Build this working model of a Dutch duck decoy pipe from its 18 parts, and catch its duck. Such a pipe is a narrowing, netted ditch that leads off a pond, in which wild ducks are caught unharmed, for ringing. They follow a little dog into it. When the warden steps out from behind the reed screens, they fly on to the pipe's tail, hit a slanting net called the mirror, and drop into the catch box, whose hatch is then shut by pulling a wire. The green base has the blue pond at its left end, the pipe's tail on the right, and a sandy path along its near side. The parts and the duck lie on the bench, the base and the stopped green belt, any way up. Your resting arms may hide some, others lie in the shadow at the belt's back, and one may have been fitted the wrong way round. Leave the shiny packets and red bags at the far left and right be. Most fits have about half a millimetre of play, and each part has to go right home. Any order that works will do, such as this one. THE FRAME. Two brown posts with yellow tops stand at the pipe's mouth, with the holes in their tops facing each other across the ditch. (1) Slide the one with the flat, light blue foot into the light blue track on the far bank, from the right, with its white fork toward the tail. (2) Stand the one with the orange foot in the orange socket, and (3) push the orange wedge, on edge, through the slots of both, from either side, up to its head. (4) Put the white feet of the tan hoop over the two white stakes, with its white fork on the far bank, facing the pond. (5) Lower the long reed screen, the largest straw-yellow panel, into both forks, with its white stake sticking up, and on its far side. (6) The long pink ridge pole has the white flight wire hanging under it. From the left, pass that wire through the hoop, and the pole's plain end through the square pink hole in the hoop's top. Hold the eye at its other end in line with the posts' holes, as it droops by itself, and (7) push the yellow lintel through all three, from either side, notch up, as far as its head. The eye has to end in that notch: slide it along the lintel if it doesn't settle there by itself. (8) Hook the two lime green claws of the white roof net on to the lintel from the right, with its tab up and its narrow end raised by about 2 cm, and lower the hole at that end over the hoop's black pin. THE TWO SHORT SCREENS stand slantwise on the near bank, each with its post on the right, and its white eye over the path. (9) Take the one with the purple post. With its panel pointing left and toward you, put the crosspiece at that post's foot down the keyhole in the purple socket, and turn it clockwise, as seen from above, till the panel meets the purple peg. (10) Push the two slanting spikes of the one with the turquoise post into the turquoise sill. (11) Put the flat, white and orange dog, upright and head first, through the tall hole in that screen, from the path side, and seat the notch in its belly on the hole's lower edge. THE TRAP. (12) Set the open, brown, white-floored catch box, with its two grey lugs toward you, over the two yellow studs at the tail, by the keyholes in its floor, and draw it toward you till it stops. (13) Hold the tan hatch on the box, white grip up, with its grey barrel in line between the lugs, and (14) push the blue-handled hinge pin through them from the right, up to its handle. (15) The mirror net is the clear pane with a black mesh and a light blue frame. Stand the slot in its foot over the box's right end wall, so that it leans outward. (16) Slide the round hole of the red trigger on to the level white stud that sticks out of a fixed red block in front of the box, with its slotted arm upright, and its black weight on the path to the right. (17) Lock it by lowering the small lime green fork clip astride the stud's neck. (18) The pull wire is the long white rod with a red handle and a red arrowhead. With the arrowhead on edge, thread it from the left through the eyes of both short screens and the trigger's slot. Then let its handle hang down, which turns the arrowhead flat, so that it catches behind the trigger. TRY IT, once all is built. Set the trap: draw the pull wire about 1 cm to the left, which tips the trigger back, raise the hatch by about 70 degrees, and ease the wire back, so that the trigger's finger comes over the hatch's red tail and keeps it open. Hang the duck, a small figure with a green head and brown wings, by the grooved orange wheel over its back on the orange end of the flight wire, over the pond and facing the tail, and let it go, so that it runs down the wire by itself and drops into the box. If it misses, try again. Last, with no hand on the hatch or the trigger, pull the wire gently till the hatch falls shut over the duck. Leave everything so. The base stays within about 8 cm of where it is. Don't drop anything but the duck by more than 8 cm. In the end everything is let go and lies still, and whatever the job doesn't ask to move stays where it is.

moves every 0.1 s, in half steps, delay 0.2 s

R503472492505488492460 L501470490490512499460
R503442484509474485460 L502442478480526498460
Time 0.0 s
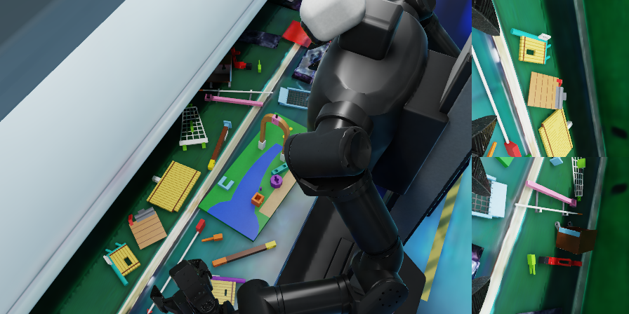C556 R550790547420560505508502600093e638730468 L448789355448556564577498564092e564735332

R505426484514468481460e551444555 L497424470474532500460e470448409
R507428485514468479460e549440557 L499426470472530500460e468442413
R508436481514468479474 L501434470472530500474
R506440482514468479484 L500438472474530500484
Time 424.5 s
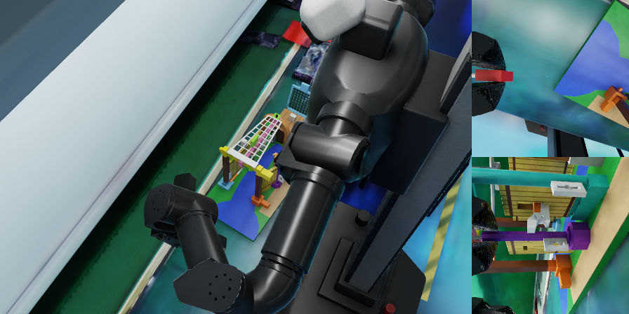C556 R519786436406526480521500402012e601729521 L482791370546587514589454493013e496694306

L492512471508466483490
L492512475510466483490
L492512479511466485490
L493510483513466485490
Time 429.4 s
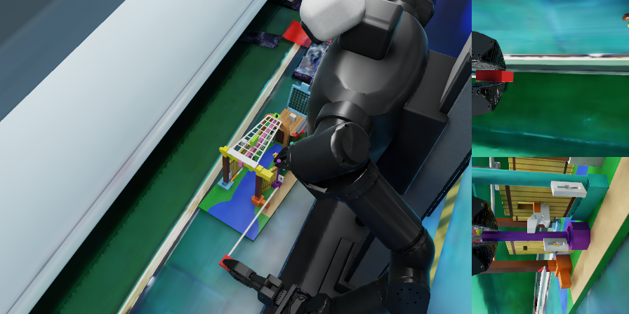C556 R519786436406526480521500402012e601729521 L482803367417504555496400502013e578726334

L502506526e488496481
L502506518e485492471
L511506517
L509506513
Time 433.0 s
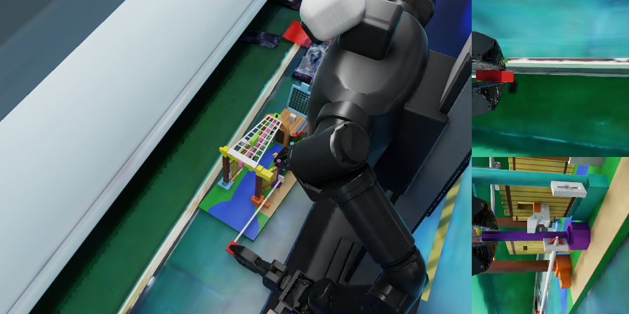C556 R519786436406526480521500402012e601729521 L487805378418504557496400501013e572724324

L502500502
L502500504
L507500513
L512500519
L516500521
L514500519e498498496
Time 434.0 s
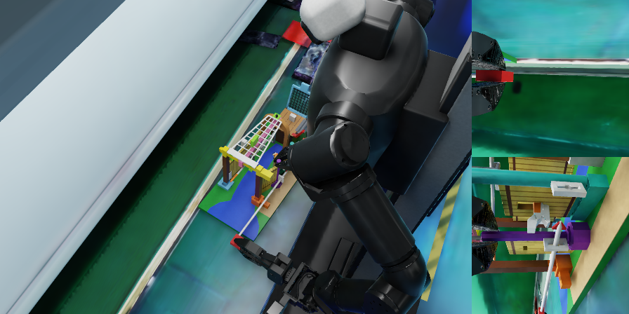C556 R519786436406526480521500402012e601729521 L490805384418504556496400501013e573724325

L514500521
L514500521e496500498
L512500519e492500495
L512498521
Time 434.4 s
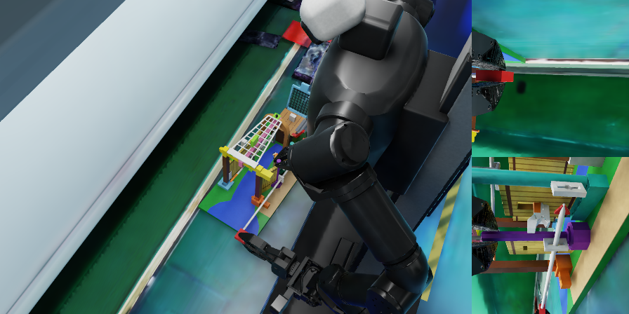C556 R519786436406526480521500402012e601729521 L493805388418504556496400501013e574724326

L509498515
L505500508
L505500507
L507500509e491502493
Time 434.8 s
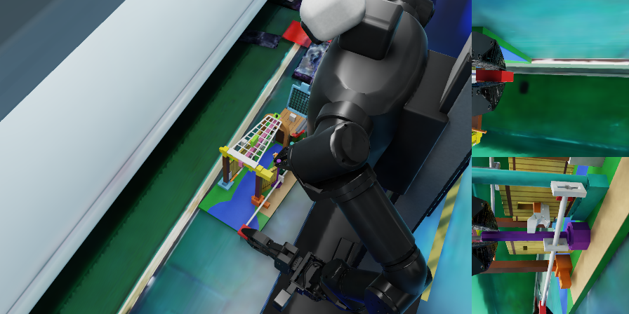C556 R519786436406526480521500402012e601729521 L495805391418504557496400501013e573725326

L507500511e489502493
L509500513
L505500508
L504500504
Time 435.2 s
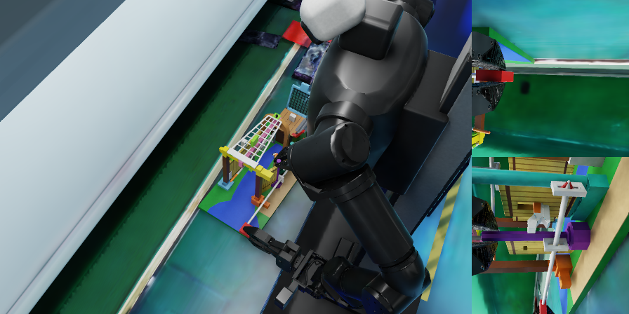C556 R519786436406526480521500402012e601729521 L496805392418504556496400501013e573725326

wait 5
L500500502
L501500506
L507502513
L510502519
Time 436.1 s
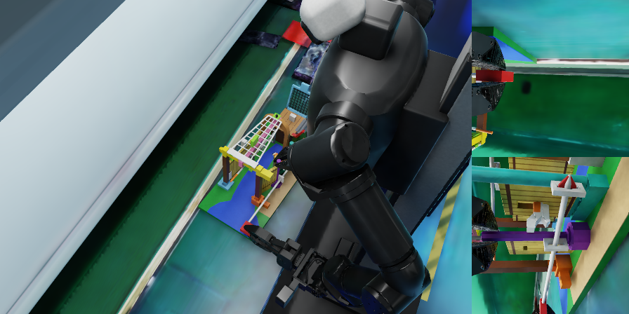C556 R519786436406526480521500402012e601729521 L497805393418504557496400501013e573725326

L512502519
L514500519e496504502
L514500519e492506499
L514500523
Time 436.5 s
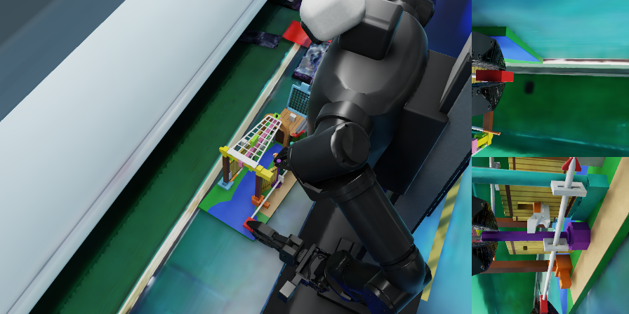C556 R519786436406526480521500402012e601729521 L499805397418504556496400501013e574726328

L512500521
L514500521
L512500519
L511502517
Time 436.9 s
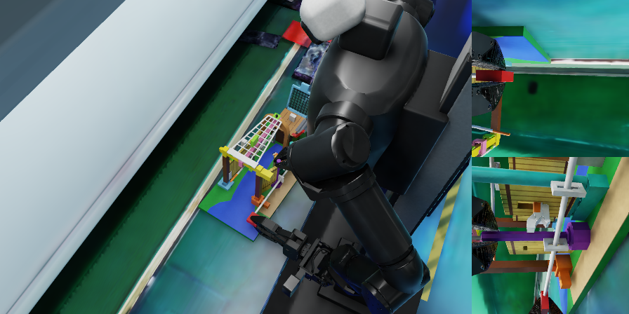C556 R519786436406526480521500402012e601729521 L502805401418504557496400501013e573727329

L509502513e488506497
L505502507e483506492
L505500508
L505500508
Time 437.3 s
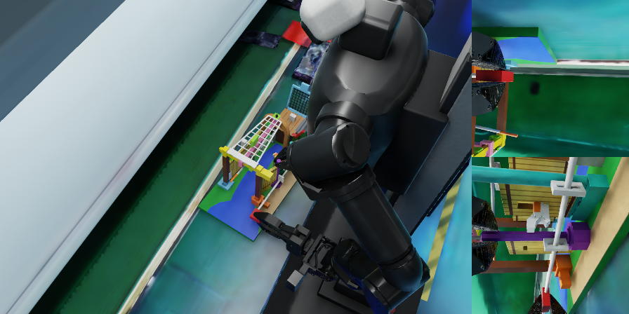C556 R519786436406526480521500402012e601729521 L504805404417504556496400501013e574727330

L505500508
L507500511
L505500507
L502502504e488504495
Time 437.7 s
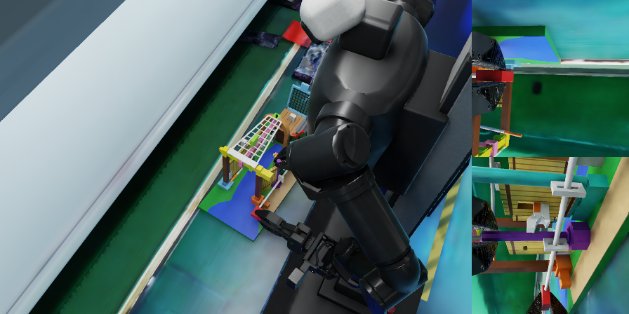C556 R519786436406526480521500402012e601729521 L505805406418504557496400501013e573728330

Le487504493
hold
hold
hold
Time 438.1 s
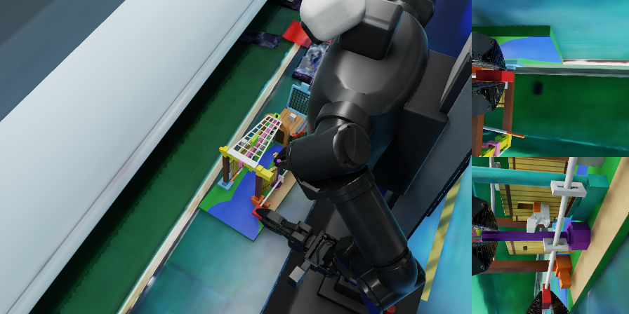C556 R519786436406526480521500402012e601729521 L505805407418504557496400501013e572728329

hold
R500500500500500500514 L500500498500500500514
R500500500500500500512 L500500500500500500511
R500500500500500500510 L500500500500500500509
hold
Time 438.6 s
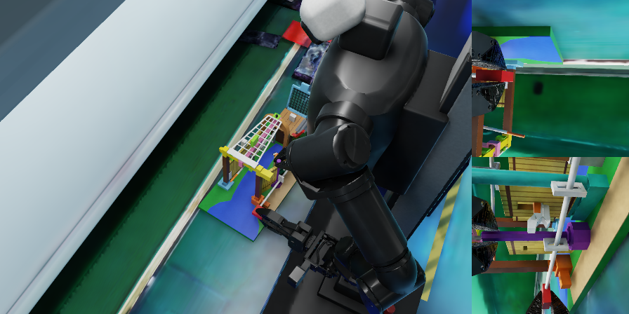C556 R519786436406526480521500402016e601729521 L505805406418504557496400501017e572728329

hold
hold
R516496503 L513500491
R528492506 L523498484
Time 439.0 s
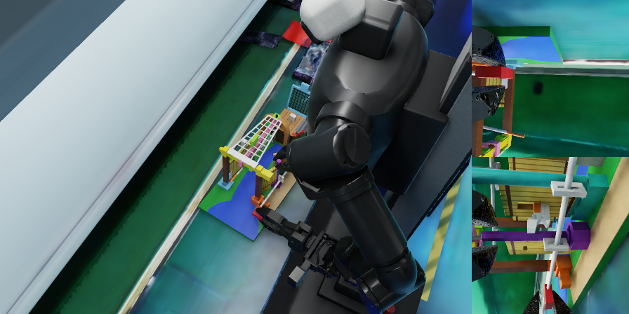C556 R519786436406526480521500402022e601729521 L505805406418504557496400501022e572728329

R532492507 L530502481
R518496504 L519502490
R516496501e492498505 L515502491
R516494503e489496507 L515500491e493498489
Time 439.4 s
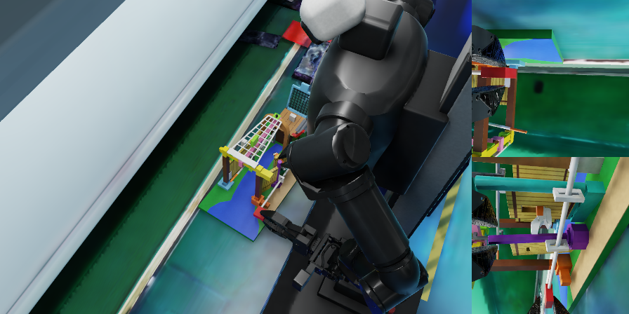C556 R523785437406526480521500402022e603727522 L509805404418503557496400501022e573727328

R514494499 L515502489e491498489
R512496503 L514500495
R512496503 L510500495
R512496503 L513502493
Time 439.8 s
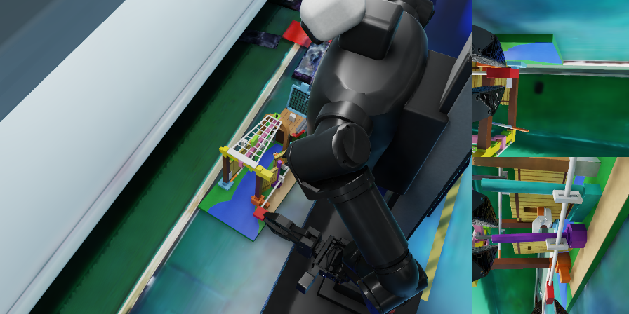C556 R526784437406526480521500402022e602726523 L511805402418504557496400501022e572727327

R512496501 L513502491
R512496503e490498505 L511502493
R508498501e488500503 L506500497
L504500498
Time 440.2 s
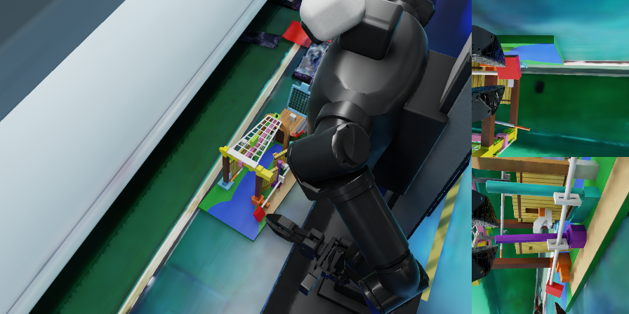C556 R528784438406526480521500402022e603726524 L513805401418503557496400501022e572726327

hold
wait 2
R517470518488494495500 L501466486493510509500
R535442535479488488500 L498432474484522519500
R533440553479494484500 L490440471484524521507
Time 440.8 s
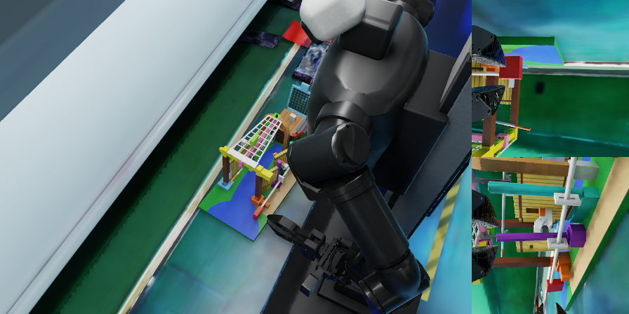C556 R529782438406526478522498402022e603723525 L514804401418503558497400502022e572725325

R521448556479502482500 L484458479488522521507
R510462543483502486500 L485474487490516517505
R506468549485504487506 L483486490492518519500
R503468558483508482506 L480492494492520521500
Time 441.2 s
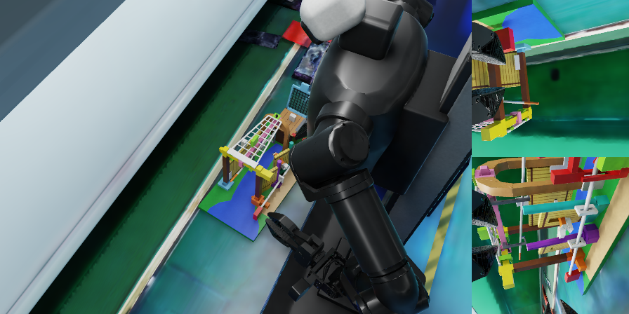C556 R535772447410533471524481405022e611706534 L512793396428498570512401510027e567719315

R502476548487508487505 L480498494492516517500
R500476550489508487500 L484502497492516517500
R501478560485510483500 L488504499490518521500
R499480556489510485500 L486504497492514519500e484510501
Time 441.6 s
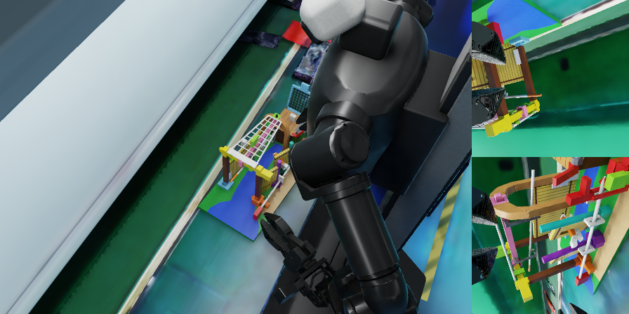C556 R536766457413539471517468407027e619691536 L510792396438493578526404513028e561719312

R501480556491506487500 L490502497492516517500
R504480565489506485500 L494504499490518519500
R504482565491506485500 L492502499490516519500
R509482561491504483500 L494502497490516519500
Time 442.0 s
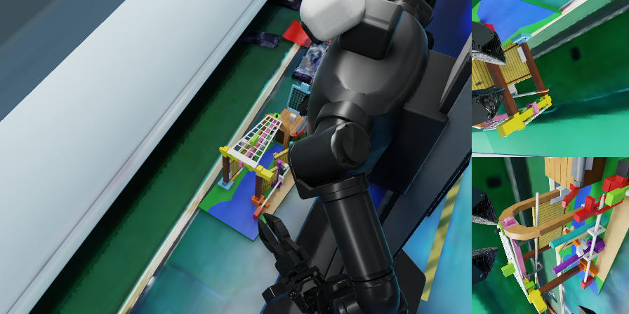C556 R537763468417547471508457410028e627674534 L509792396449490586540410514028e557720312

R514484567492502479500e506400472 L498502498490518521500
R511486557495500484500e494420481 L496502498492514517500
R512494541498498480500 L496502498490516521500
R515500537496498472500 L498500496488522525500
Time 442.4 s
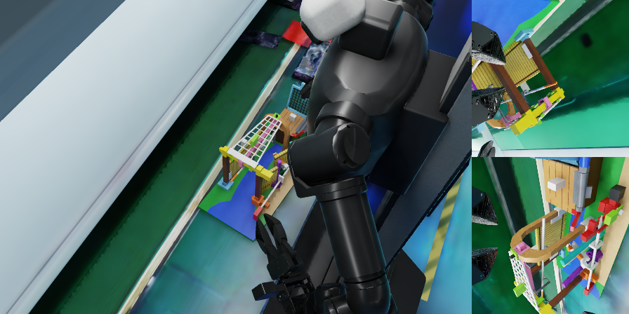C556 R539761481423556470498451413028e632655528 L509792396461490592554417514028e552721311

R508500529499498470500 L491500491486524527500
R501504514501496470500 L487500491485524529500
R496508500501496470500 L483500490485526529500
R493508493503498470500 L479500488485526529500
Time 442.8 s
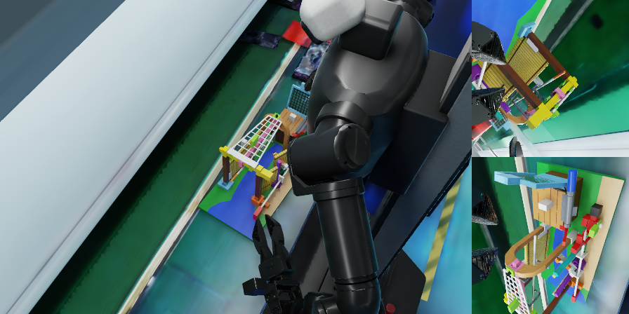C556 R543762487436570468487449415028e630644524 L509792395478493597569429510028e546721309

R489510485503498470500 L477502488487524529500e465492491
R485512483503498470500 L477504490488524527500e466494493
R483514482504498472500 L475506492488524527500
R481516484504500472500 L474506494486526527500
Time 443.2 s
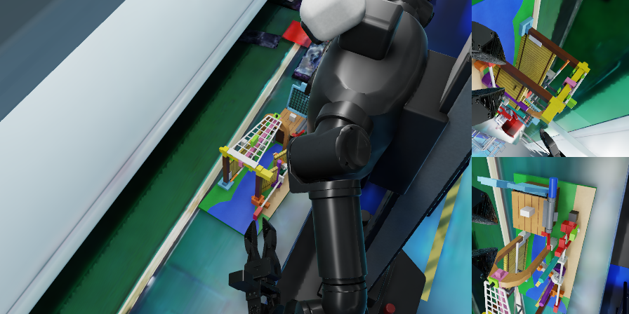C556 R544766486455584469475455415028e625647529 L507792394498499600583445502028e537719307

R481520484503502470500 L478510498488526527500
R479522488505502470500 L480510502490526527500
R479524490504504472500 L482512504488526527500
R477524492504506472500 L484514505488526527500
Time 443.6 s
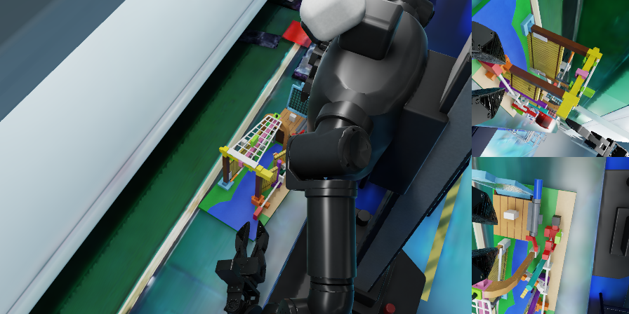C556 R542770483476593472464465414028e618665538 L504794393516510598591460489028e529718306

R480528496505506470500 L487514509490526527500
R478530500505508470500 L489516513490526527500
R477532508507510470500 L493518515490526527500
R479534512509510471500e442592479 L494518518490528525500
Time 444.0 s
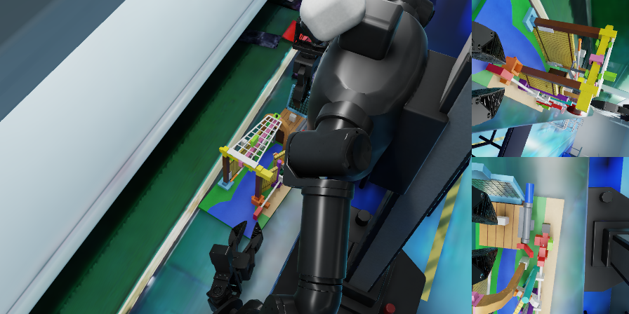C556 R540776482497597477454479414028e608692540 L502797394532522592594477474028e522718307

R482532519508508477500e451564482 L495516516490522521500
R486526517505506484500 L493510513494516518500
R490520517505506486500 L499508510495514512500e497506506
R493516513505504488500 L499508510495510510500
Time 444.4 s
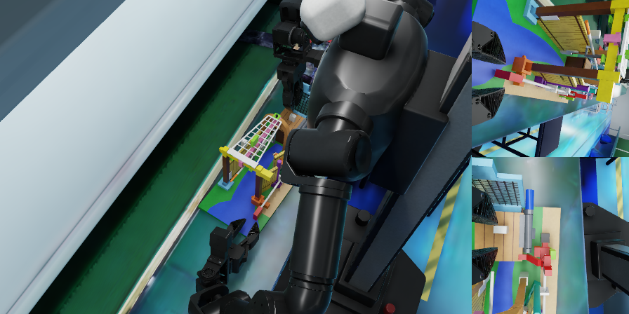C556 R536782486514597483446493416028e598708537 L502801396542535584590490459028e517718308

R493512509505504492500 L495502510499506508500
R497506506e485484509 L497504508497508508500
Re489476513 L499508510497510510500
R500500504 L499506510497510510500
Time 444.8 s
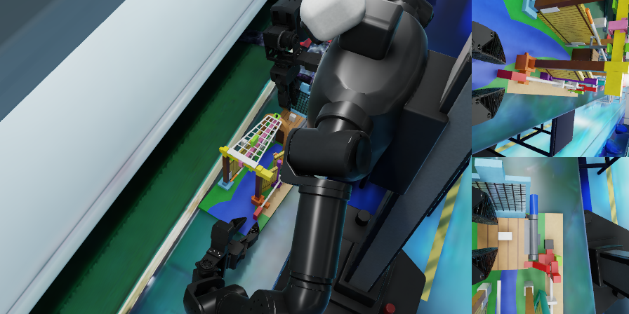C556 R535785488521597485443500418028e593711536 L503803398546540579588494452028e517718309

L499508510497508510500
L499508510497508510500
Re495484508 L499506508497508508500
Re495484508 L497502506
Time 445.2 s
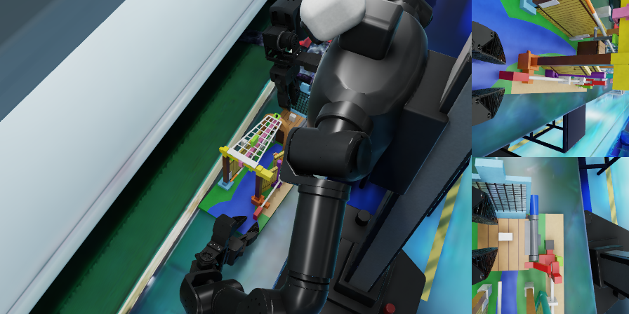C556 R535785488521597486443500418028e592709537 L503805399548546575584498446028e515719309

hold
hold
hold
hold
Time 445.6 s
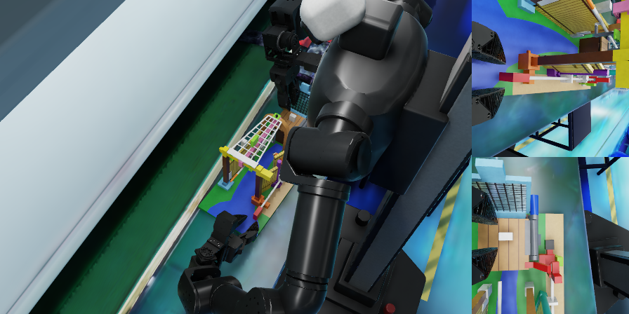C556 R535785488521597486443500418028e591707538 L503805400549547573583500444028e515719310

R504520496 L511506515
R508534495500500502500 L520512526
R512538495 L523512530
R510524497 L512508519
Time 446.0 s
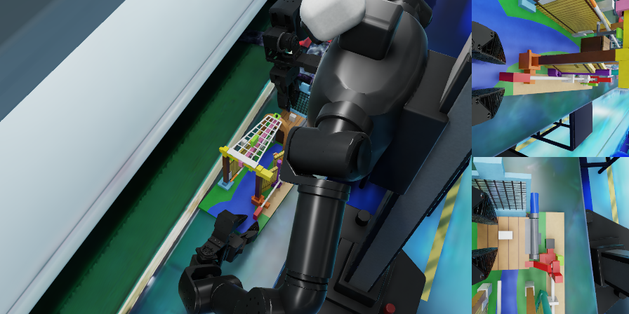C556 R535787488520597486443500418028e592708538 L504806401549548573583500444028e515719310

R506520499 L509506517
R504520498 L507506517
R506520499502500500500 L509506517
R504516498 L507506513
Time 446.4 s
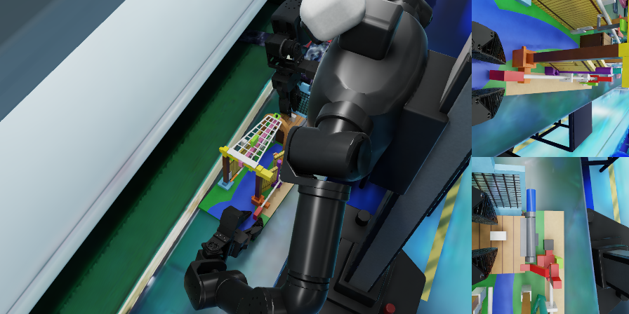C556 R536792487520597486443499418028e592709537 L507808405549548573583500444028e516722312

R502510496e494494503 L505504508
R502510498e493492505 L503504506
R504510502 L503504508
R504512502 L505504510
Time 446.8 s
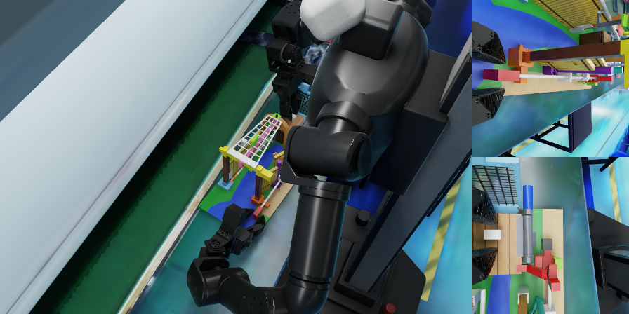C556 R537795486520597486443500418028e592709537 L508809407549548573583500444028e517723313

R502512502 L505504510
R502510500 L503504508
R502506500 L502502504
R502504500
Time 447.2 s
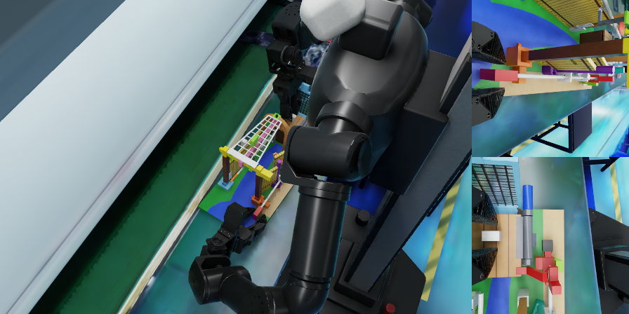C556 R537797486519597486443500418028e592709537 L509810408549548573583500444028e517724313

R502502502500500500485 L500500500500500500485
R502502500500500500485 L500500500500500500485
R502502502500500500488 L500500500500500500488
R500502502500500500495 L500500500500500500495
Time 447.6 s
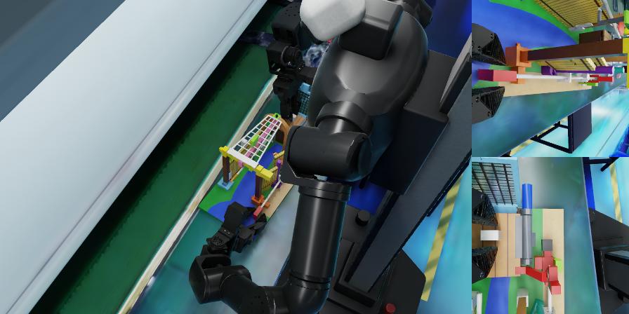C556 R537797486519597486443500418021e592709537 L509810409549547573583500444021e517724313

hold
hold
hold
hold
